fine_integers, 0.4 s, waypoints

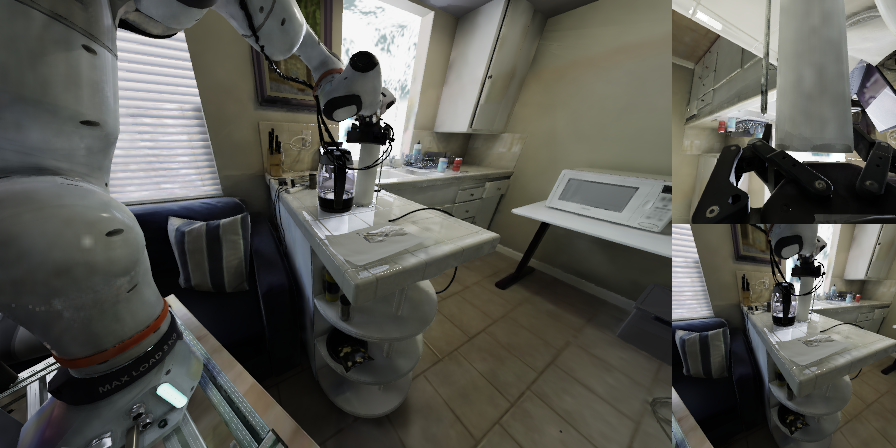R 807 -3 262, 78 26 -57, -30 95 2, 88. Camera 26 -373 288, 75 51 -42, 57 -82 3
80701,-314,26151,-3135,21556,1981,8780

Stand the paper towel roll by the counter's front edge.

81220,-109,25925,-3263,21627,1745,8744
